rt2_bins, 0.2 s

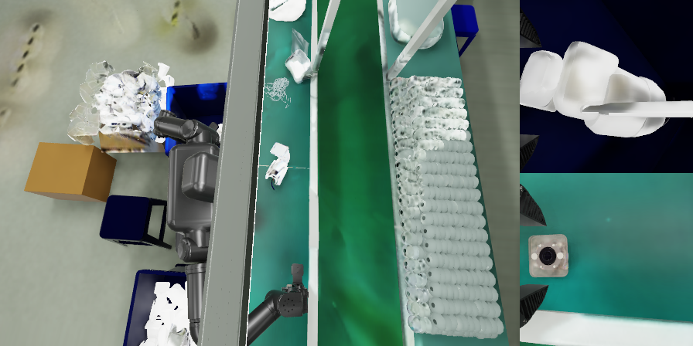R 365 -432 455, 0 -1 -100, 100 -8 0, 61. L -29 517 101, 30 44 -85, 73 -68 -10, 88. Camera 221 -245 1792, 2 28 -96, 100 -6 0

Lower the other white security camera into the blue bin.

0 128 128 128 128 128 128 86 126 127 132 128 128 128 17
